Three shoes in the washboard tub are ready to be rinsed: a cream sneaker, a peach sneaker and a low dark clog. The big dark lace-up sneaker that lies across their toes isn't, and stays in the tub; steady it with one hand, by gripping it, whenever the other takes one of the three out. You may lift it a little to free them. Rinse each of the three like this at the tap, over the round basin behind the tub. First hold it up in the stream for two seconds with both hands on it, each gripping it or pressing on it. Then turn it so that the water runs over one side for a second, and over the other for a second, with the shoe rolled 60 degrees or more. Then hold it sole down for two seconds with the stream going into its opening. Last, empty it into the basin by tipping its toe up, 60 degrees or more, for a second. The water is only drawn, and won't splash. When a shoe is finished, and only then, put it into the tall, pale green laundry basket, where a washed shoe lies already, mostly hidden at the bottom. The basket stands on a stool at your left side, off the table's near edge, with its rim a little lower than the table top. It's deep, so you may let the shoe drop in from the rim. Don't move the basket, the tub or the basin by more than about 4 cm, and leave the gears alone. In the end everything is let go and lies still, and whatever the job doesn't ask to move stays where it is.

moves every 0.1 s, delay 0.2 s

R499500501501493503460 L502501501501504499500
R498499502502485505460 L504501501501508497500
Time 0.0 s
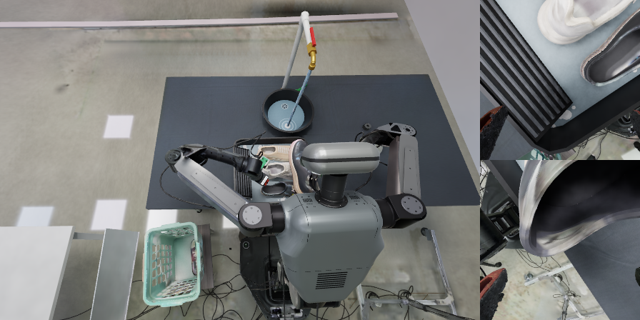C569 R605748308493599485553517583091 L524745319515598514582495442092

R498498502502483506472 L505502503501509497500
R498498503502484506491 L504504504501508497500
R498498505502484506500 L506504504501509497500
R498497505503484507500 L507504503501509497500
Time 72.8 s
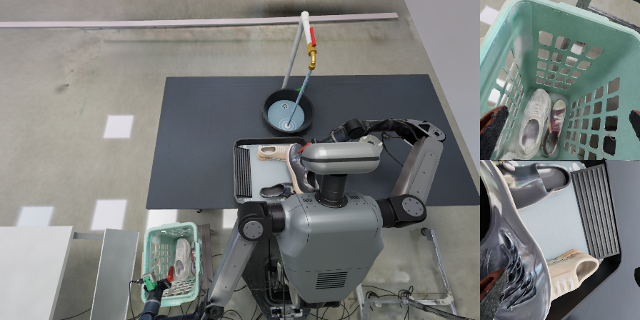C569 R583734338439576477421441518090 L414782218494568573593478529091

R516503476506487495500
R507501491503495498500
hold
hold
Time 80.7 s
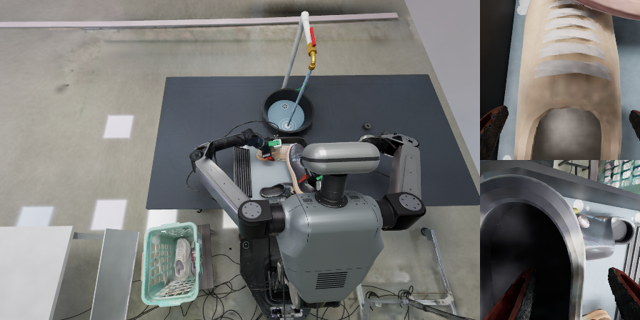C569 R583757318455585473414450489050 L551778366558581503504501400091

R497504497 L503502501
R498504498 L503502501
R498503498 L502501501
R498503498 L502501500
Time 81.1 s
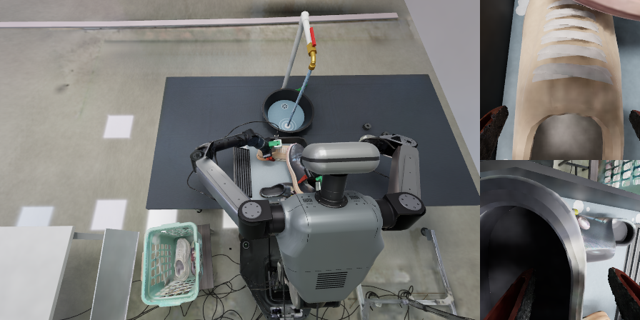C569 R583758318455585473414450489050 L552779366558581503504501400091

R498504498 L502502500
R498504497 L503502500
R498503497498500500460 L502501501500500499460
R498502498498500500460 L502500501500500499460
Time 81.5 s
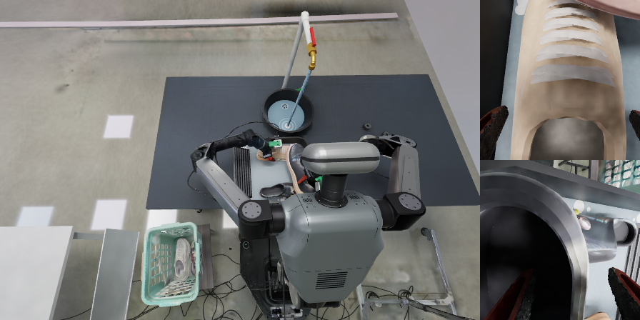C569 R582759318455585473414450489050 L552780366558581503504501400091

R499501499499500500463 L501500501500500500460
R499501498499500500482 L501500499500500500460
R500502498499500499491 L501499499500500500460
R500501499499500499491 L501499499500501500460
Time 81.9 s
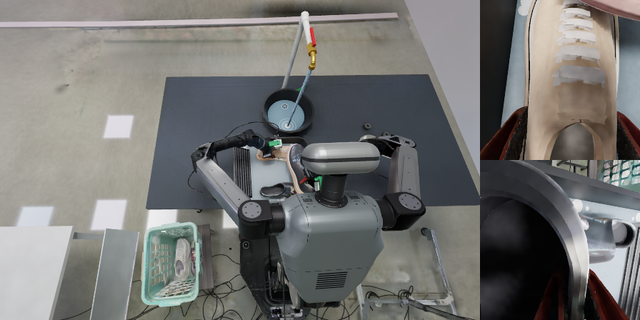C569 R582759318454584472414450489010 L552780367558581504505501400057

R500501499500500499491 L501500499500501500460
L501500499500500500460
hold
hold
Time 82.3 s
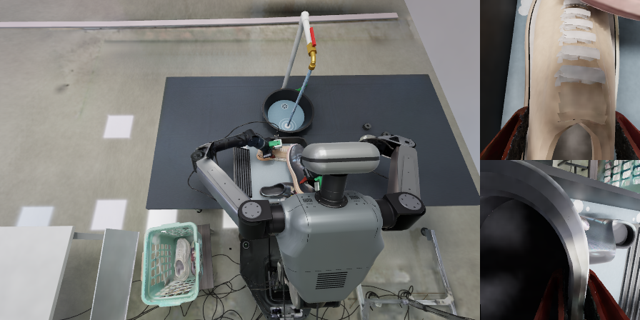C569 R582759318455585472414450489010 L552780367558581504505501400056

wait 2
R502498501501500500491 L498498499
R503495504502500500491 L496497499500500501490
R505493507503500501491 L493496500
R505491508504500501491 L491495500500500502490
R504488510506500501491 L488493501500500503490
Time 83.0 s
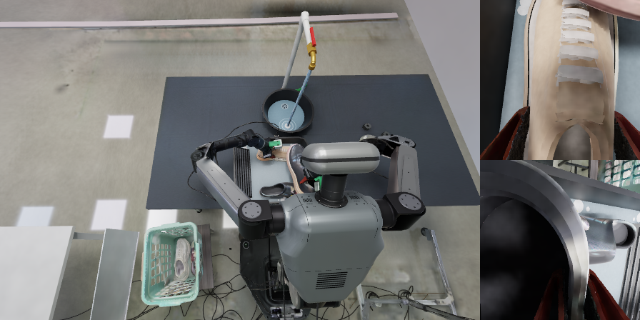C569 R582759318455585472413451489010 L552780366558581504505501400055

R503487512506500502491 L485491504500499503490
R502490511505500502491 L483489506500499503490
R501493509504500501491 L481488508501498503490
R500495508504500501491 L482486509502498503490
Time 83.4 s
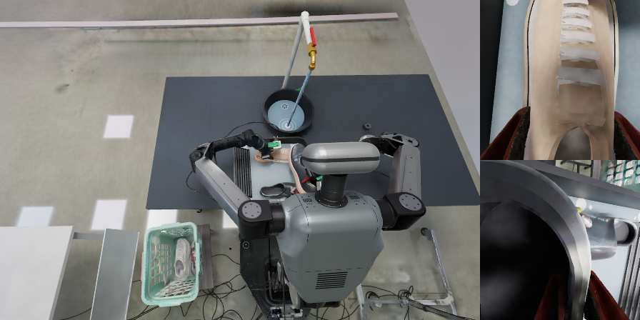C569 R584757319455586474414451488010 L549779364555584501503499400055

R500495508503500501491 L484485509502498502490
R500495507503500501491 L486483510502499502490
R499495507503501501491 L487483509502499502490
R499496506 L487483509503499502490
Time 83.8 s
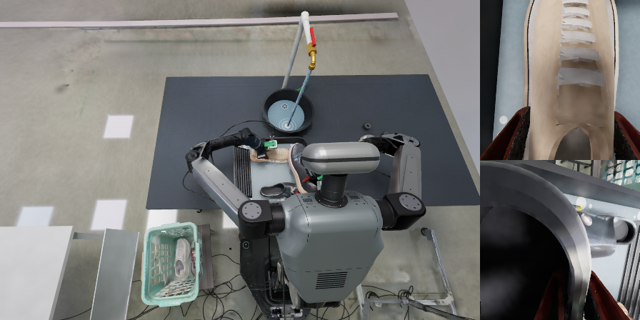C569 R584757319455586474414451487010 L542777364550587500503498400055

R499498502 L487483509503498501490
L486483510502498501490
L485483510502498502490
L486483510
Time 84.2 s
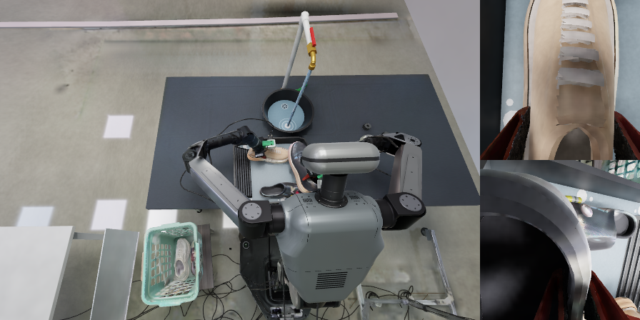C569 R584756321455586477414452487010 L538774364547589500503499400055

L487482509
L487482509
L486482509
L486482509502499498490
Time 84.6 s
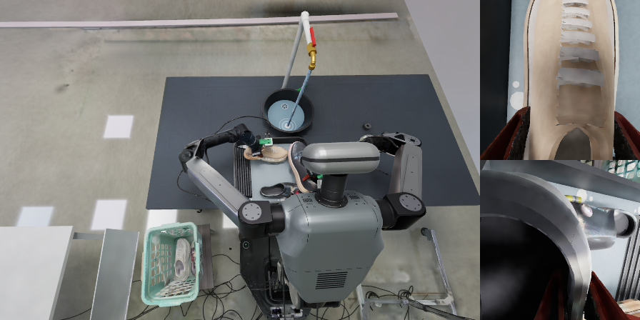C569 R584756321455586477414452487010 L533770364545589500503498400055

L487482509502499498490
L491486510503498498490
L491486510503498498490
L492485508502498497490
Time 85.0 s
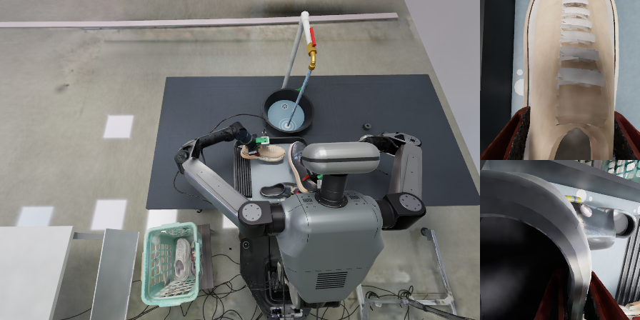C569 R584756321455586477414451487010 L529767364545589500503498400055

L493485509502498497490
L493485510503498497490
L493485509503498496490
L493485509503498496490
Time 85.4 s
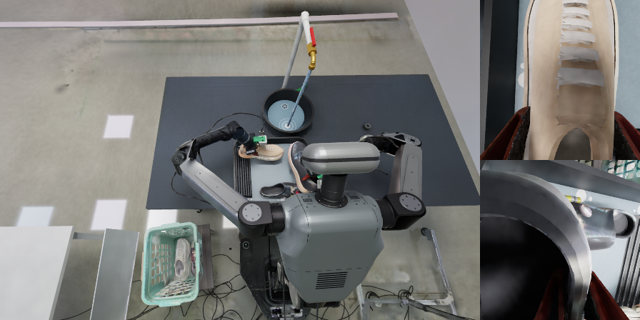C569 R584756321455586477414451487010 L527765364547588500503498400055

L494487509502498497490
L495487509502498497490
L495487509503498497490
L495487510503498497490
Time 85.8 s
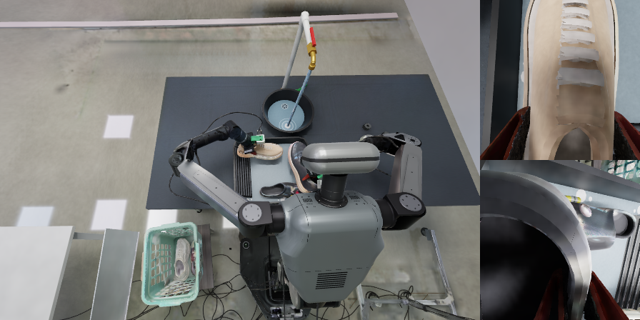C569 R584756321455586477414451487010 L525762364549587500503498400055

L495488509502498498490
L496488509502498498490
L496488509503498498490
L496489509503498498490
